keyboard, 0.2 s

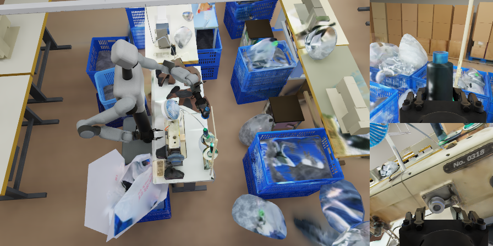R -214 1999 919, 92 31 25, 9 45 -89, 53. L 139 1731 962, 39 26 -88, -90 -8 -42, 51. Camera 2148, -1 89 45, 100 1 0

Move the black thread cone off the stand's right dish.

R> a11 r26 s31 k7 q6 L> x41
